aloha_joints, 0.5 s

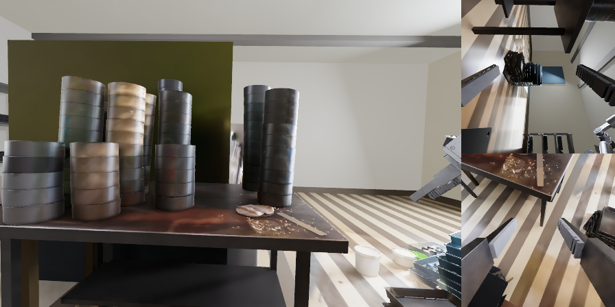R joints 51 46 6 -70 107 98 11, 524 -359 180, 63 27 -73, 41 -91 1, 51. L joints -25 -92 152 -132 -13 -5 -24, 305 42 -252, 82 -57 0, 0 1 100, 92. Torso joints 133. Base. Head 0 2. Camera 111 -1 261, 100 3 -4, 3 -100 3
[-0.432, -1.599, 2.652, -2.303, -0.225, -0.087, -0.416, 1.00, 0.899, 0.800, 0.103, -1.216, 1.869, 1.707, 0.190, 0.55, 0.133, 0.000, 0.000, 0.000, 0.000, 0.041]

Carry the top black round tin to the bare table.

[-0.425, -1.599, 2.656, -2.318, -0.246, -0.078, -0.395, 1.00, 0.905, 0.806, 0.098, -1.204, 1.875, 1.713, 0.184, 0.54, 0.147, 0.000, 0.000, 0.000, 0.000, 0.041]
